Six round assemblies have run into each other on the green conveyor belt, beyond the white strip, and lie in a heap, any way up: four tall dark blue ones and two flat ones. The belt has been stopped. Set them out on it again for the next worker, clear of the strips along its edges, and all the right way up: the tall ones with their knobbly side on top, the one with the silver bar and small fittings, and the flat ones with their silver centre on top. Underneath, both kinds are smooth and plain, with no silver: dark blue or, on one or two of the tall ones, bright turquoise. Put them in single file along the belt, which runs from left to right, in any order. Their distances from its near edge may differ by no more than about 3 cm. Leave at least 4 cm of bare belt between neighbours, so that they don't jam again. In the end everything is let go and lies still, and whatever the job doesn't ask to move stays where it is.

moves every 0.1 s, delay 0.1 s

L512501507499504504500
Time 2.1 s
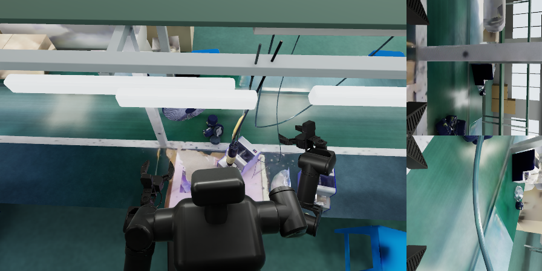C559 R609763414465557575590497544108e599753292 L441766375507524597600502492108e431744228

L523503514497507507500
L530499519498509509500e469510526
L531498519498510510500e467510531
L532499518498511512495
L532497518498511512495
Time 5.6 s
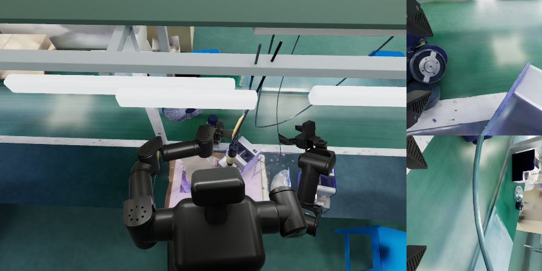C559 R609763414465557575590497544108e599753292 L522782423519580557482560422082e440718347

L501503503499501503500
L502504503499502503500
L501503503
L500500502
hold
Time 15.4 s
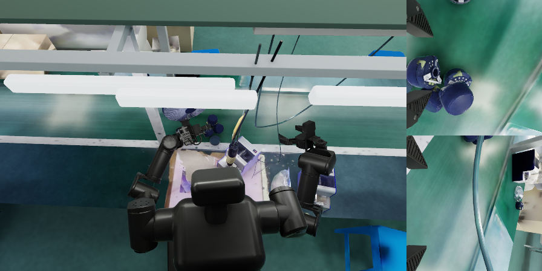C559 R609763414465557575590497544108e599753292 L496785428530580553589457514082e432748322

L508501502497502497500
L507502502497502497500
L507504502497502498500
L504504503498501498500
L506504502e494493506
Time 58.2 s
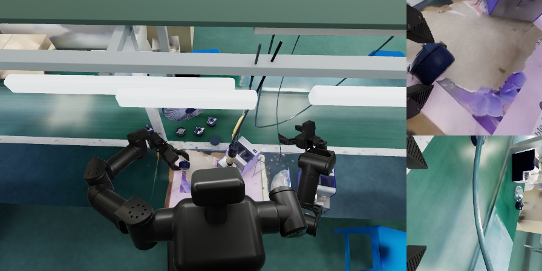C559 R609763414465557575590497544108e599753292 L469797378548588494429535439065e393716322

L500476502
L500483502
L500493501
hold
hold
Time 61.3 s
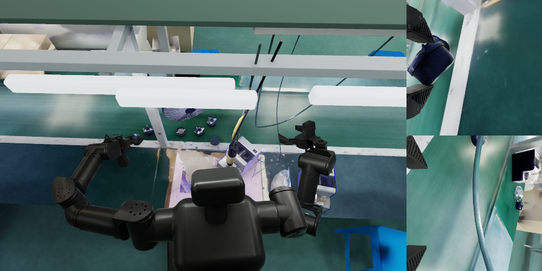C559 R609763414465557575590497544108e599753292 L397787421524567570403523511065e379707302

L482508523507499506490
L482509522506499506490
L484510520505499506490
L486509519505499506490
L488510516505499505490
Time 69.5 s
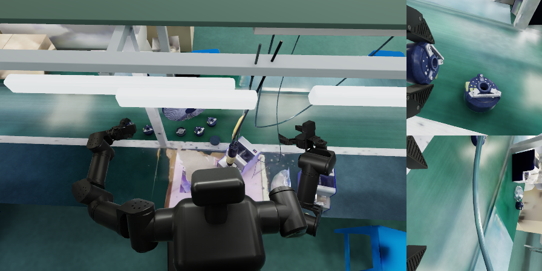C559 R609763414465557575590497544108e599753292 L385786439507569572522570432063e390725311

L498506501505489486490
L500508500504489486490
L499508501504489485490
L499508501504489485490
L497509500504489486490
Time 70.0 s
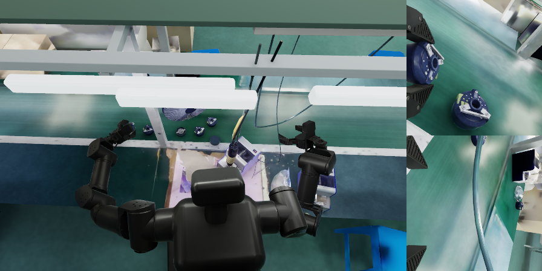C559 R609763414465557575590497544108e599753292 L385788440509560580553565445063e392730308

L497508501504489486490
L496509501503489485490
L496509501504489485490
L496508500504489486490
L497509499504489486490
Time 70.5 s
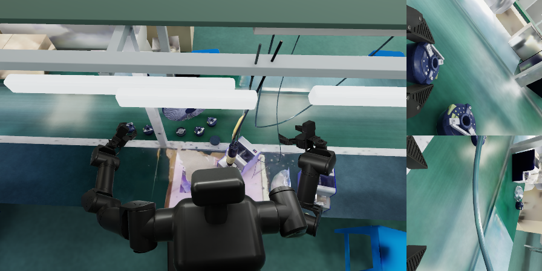C559 R609763414465557575590497544108e599753292 L383791441508551586578551463063e396736306

L496507500504489485490
L497508500504489485490
L497506501505489486490
L498505500505490486490
L498504500505490485490
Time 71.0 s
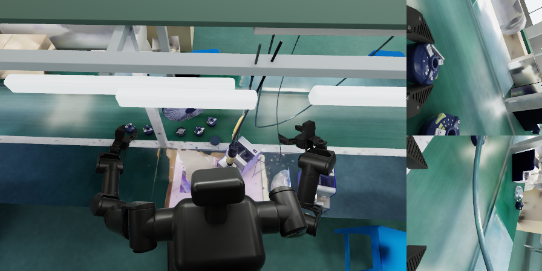C559 R609763414465557575590497544108e599753292 L382794441503543590594530483063e401742305

L498503500505489485490
L500502499505489485490
L501501499505489486490
L501502500504492489490
L501503500504494492490
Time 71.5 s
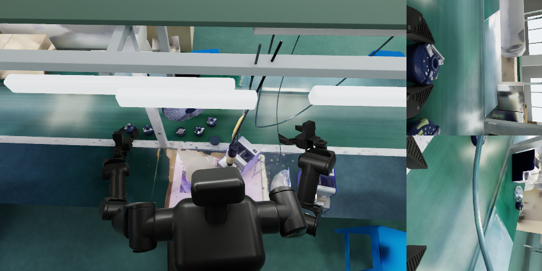C559 R609763414465557575590497544108e599753292 L381795442495534594600506503063e407747303

L499503500502497496520
L500504499500499498520
L500503500500499499516
L500501500500500500506
hold
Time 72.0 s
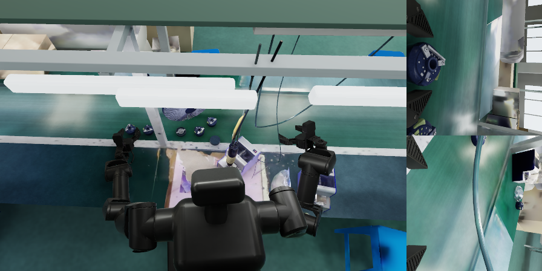C559 R609763414465557575590497544108e599753292 L382796442494532594600500507081e409749303

hold
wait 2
L502491489
L506483479
L511482472
L516486470
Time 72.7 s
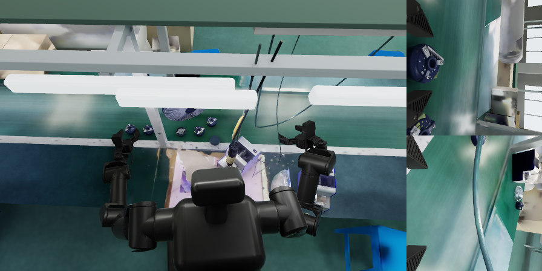C559 R609763414465557575590497544108e599753292 L383791437493532594600500507082e406750295

L518489469
L519491469
L521493470
L523494471
L525495472500500498500
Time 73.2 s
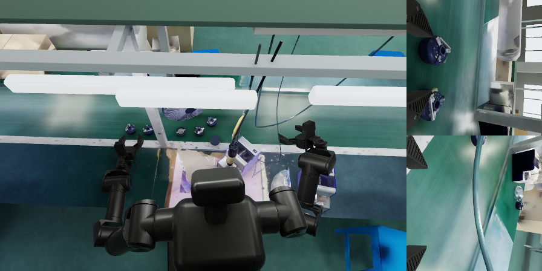C559 R609763414465557575590497544108e599753292 L392786422493532594600500507082e403750276

L525495473
L527496474500500497500
L529497475499501496500
L531498478499501496500
L531498480499500497500
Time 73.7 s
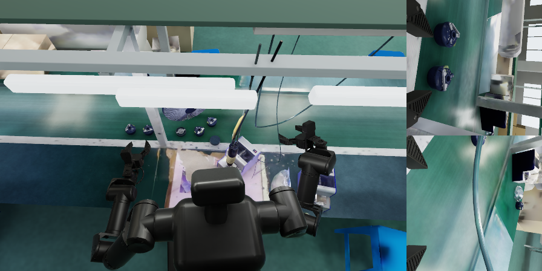C559 R609763414465557575590497544108e599753292 L404783409495533594600496507082e405750263

L533499482499501497500
L535499484499502497500
L536500487498502497500
L537500489498502497500
L538500493498502498500
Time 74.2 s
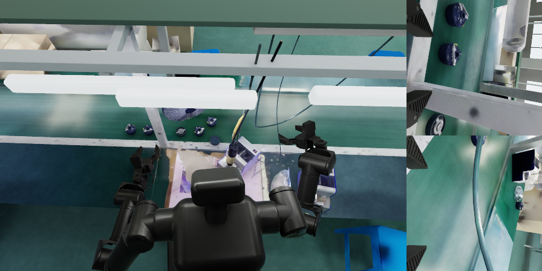C559 R609763414465557575590497544108e599753292 L421782402498535594600492505082e408750256

L538501495497502498500
L539499498497503498500
L538497500498503499500
L538498503498503499500
L538499505497503499500
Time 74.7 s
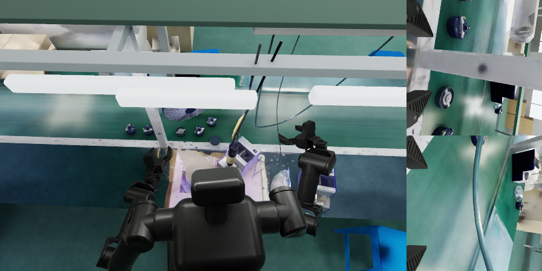C559 R609763414465557575590497544108e599753292 L439783400502540592600490502082e412753258

L537498508497504500500
L537497510497504500500
L536497512497504500500
L537497513497505500500
L535498515497505501500
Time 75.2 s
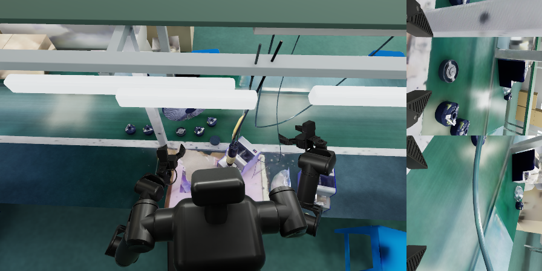C559 R609763414465557575590497544108e599753292 L456783404508546589600491496082e417757268

L533499517497505501500
L533499519497505501500
L532499520497504501500e519507532
L532499520497505501500e519504533
L530498521497505502500
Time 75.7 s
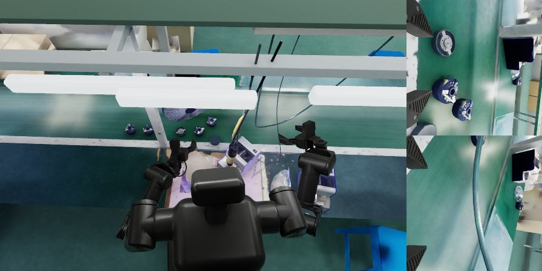C559 R609763414465557575590497544108e599753292 L473784413514552585599493488082e424761283

L528498523497505502500
L529498524497505502500
L528500524497505502500
L529499524497505502500
L527500524497506502500e507487538
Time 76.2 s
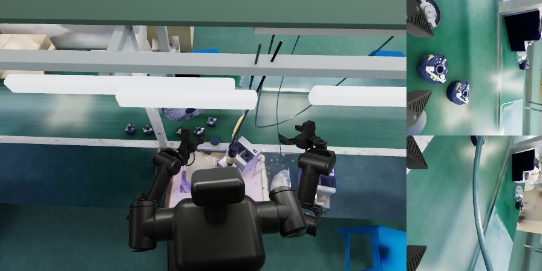C559 R609763414465557575590497544108e599753292 L487784424518557580598496480082e432759301

L527500525498506501500e505484538
L522501525498505502500
L523501523497505502500
L521501521498505502500
L518502520498504502500
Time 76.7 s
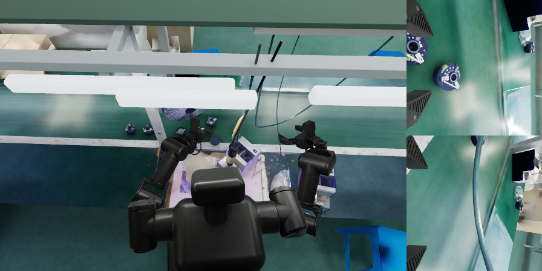C559 R609763414465557575590497544108e599753292 L499785436524562575596498471082e437752318

L517503518498503502500e505482526
L516501516499503501500e503482524
L506502511
L505503508
L509503508
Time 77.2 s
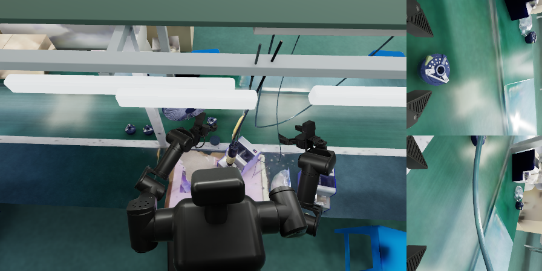C559 R609763414465557575590497544108e599753292 L505786444526564573594500467082e439745328

L509501507
L506502506e499490510
L506503505e497490510
L502503507
L502503504
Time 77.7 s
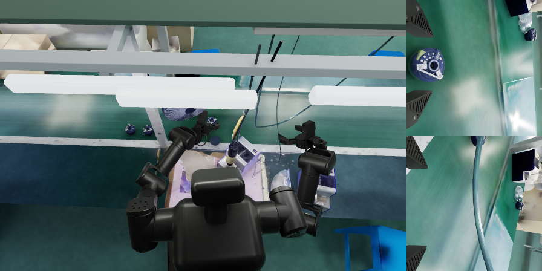C559 R609763414465557575590497544108e599753292 L508788447526564573594500466082e441742331

L504502503
L505503503
L504502502e500494505
L503501500e498495504
hold
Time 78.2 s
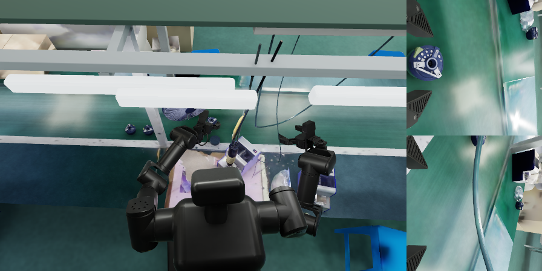C559 R609763414465557575590497544108e599753292 L509789448527564572594499466082e442741333

hold
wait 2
L501507503
L502513506
L505515506
L506513506
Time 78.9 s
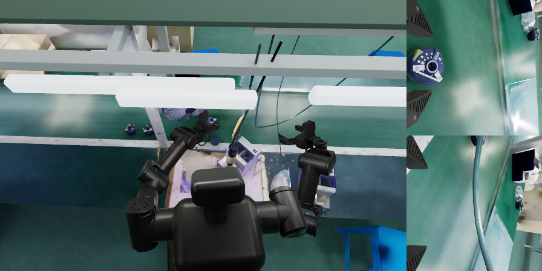C559 R609763414465557575590497544108e599753292 L509792450526564573594500466082e443740334

L505511506e506492508
L504510505e505491508
L501508506
L502507504
L504503502499501500468
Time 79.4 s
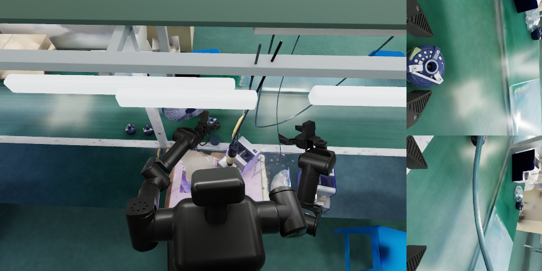C559 R609763414465557575590497544108e599753292 L510798453526564573594500467082e446737336

L503500501500501500468
L503499500500500500475
L503500499500500500487
L503500498500500500487
L502500499500501500487
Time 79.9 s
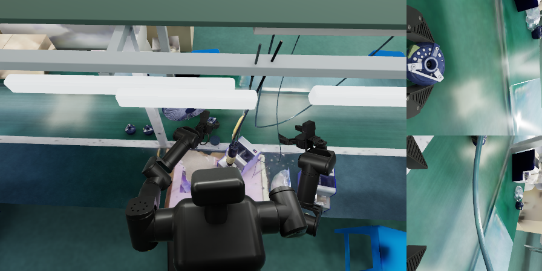C559 R609763414465557575590497544108e599753292 L511798454526564572594500466064e447736337

L502494499
L500487500
L500476501
L499470502
L500479502
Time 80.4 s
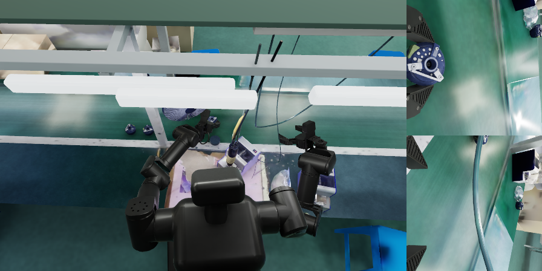C559 R609763414465557575590497544108e599753292 L511793453526565572594500466064e445736337

L500491502e495494504
Le496496503
L496500502
L498499502
L498499501
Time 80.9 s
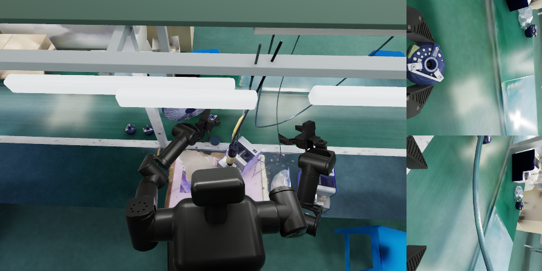C559 R609763414465557575590497544108e599753292 L512789453527564572594500465064e443734338

hold
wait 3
L508497493501502498490
L516494486503505497490
L522502478503509497490
L524510475502511498490
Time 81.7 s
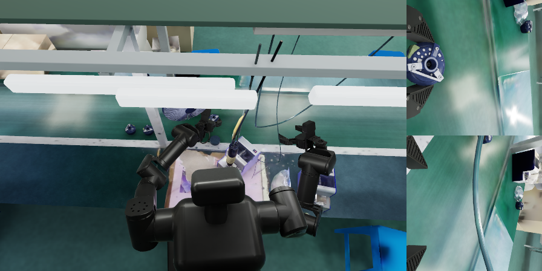C559 R609763414465557575590497544108e599753292 L515787450532561572592498461064e441736337

L523512475501513500490
L523509476500514501490
L520505480499513502490
L519503482499512502490
L517502484499510502490
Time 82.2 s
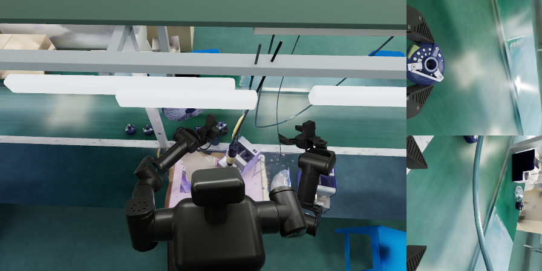C559 R609763414465557575590497544108e599753292 L527791438548561563581498441064e438737335

L514504486499509502490e499492506
L509502492500506501490e498492506
L506504495500505501490
L506508494499505502490
L506507495499504501490
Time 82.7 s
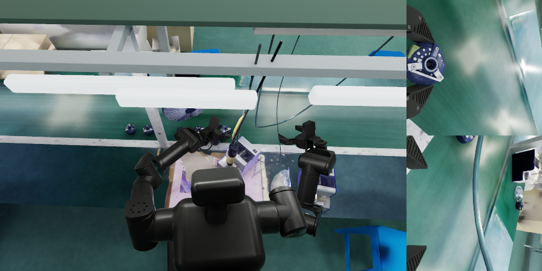C559 R609763414465557575590497544108e599753292 L532793433554563556572499431064e438734338

L507505496
L504506498500501501490
L505507497
L504505497
L503505498
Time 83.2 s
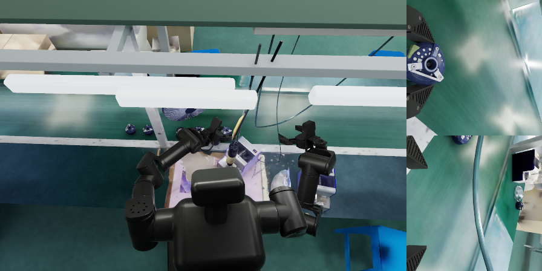C559 R609763414465557575590497544108e599753292 L534796431554564554570500429064e440734338

L503506498
L503506498500501499519
L502504498500501499519
L501503499499501500516e500496503
L501502499499501500506e500496503
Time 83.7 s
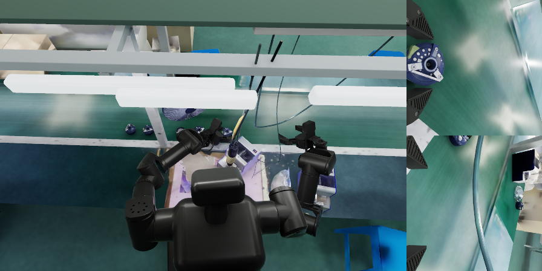C559 R609763414465557575590497544108e599753292 L535798431556564553570499428078e440734338

hold
hold
hold
hold
hold
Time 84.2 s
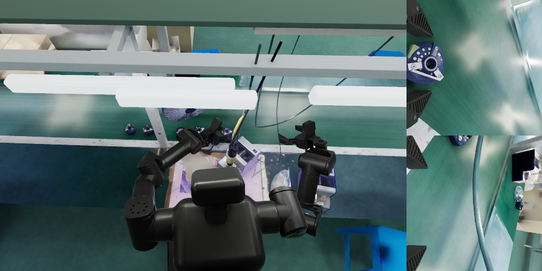C559 R609763414465557575590497544108e599753292 L535798431556564553569499428082e439734338

L493493494
L486485488501500500500
L480484486502501499500
L481488483502502498500
L479495484502501498500
L480496485
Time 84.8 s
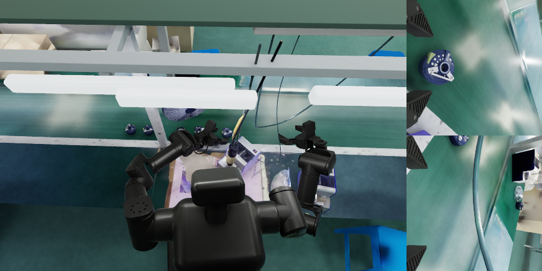C559 R609763414465557575590497544108e599753292 L526793425557562554569500427082e427734334

L481498486503499497500
L483497489505499495500
L484500487505497495500
L487498489505496495500
L494498492503498496500
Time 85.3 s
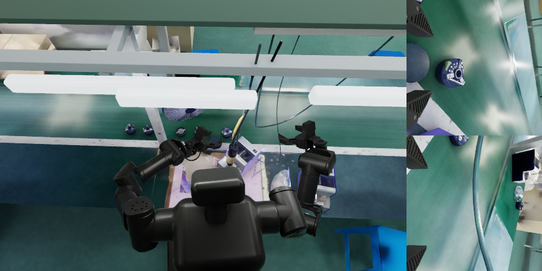C559 R609763414465557575590497544108e599753292 L517791420559554560571501430082e415737326

L494499493502498497500
L493496494503498498500
L494499494502499498500
L495498495502499498500
L494499495502498498500
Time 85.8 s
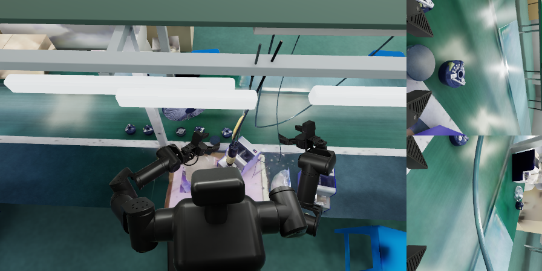C559 R609763414465557575590497544108e599753292 L514790417560548564573500432082e411739320

L495500496502498498500
L499503498
L500504501
L500503502
Le503504497
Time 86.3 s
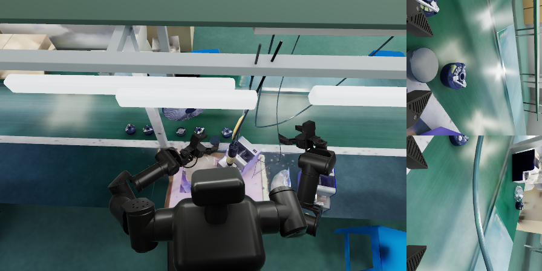C559 R609763414465557575590497544108e599753292 L512791416559546566575500433082e410741318

L502500499e502504497
hold
L502499500
L502499500
hold
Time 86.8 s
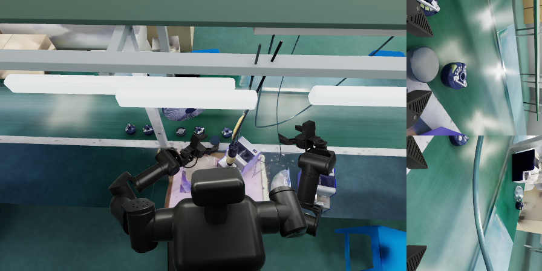C559 R609763414465557575590497544108e599753292 L512791416559546566575500433082e411742317

hold
hold
L504505504504501496500
L507510508508503492500
L506520506505502494500
L504520507502501497500
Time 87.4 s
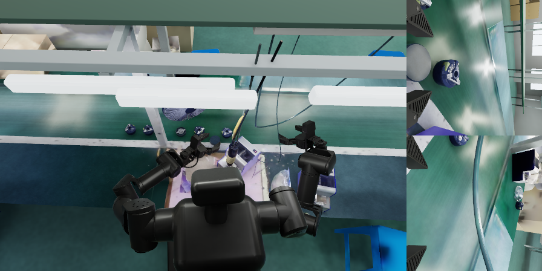C559 R609763414465557575590497544108e599753292 L515792418564536568572500431082e414744317

L506513507
L505511507
L505509506
L504507505
L501504504501500501468
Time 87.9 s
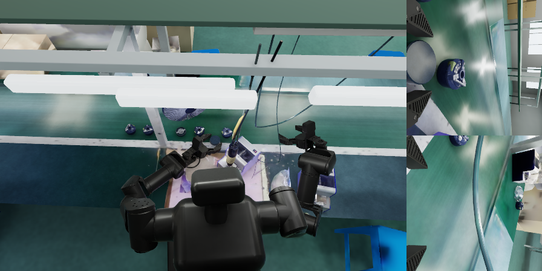C559 R609763414465557575590497544108e599753292 L518798421566534567572499431082e421747318

L500502501500500501468
L499500500500500500475
L499501500500500500486
L499501500500500500486
L499501500500500500486
L499494500
L499488500
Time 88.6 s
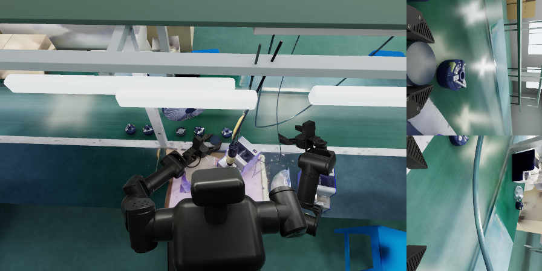C559 R609763414465557575590497544108e599753292 L518798422566534567572500430065e422747319

L500478501
L500471502
L500478502
L500490501
hold
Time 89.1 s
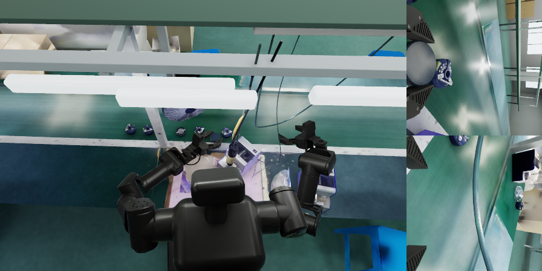C559 R609763414465557575590497544108e599753292 L519790422566534567572500430065e418745319

hold
hold
L492493495502502503490
L486485490504505506490
L480485487507509510490
L479489484509511512490
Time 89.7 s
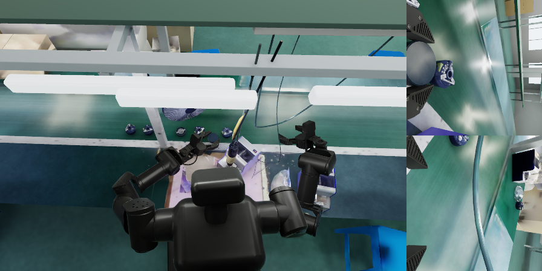C559 R609763414465557575590497544108e599753292 L514787419567535565568507427065e412742318

L476495482510511513490
L476496481509511513490
L475497481509511513490
L475498482509511514490
L474500482508510515490
